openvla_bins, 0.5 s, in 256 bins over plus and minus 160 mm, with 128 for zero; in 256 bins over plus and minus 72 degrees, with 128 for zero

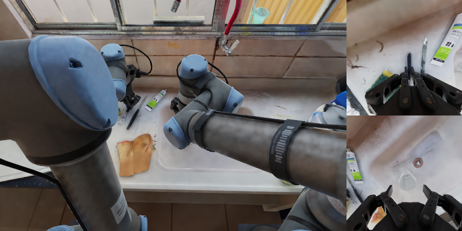R 54 30 772, 0 53 85, 78 53 -33, 88. L -206 -46 895, 0 54 84, 94 28 -18, 13. Camera 846, 0 -53 -85

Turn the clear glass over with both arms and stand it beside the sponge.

129 153 164 128 128 128 255 128 126 124 128 128 128 71
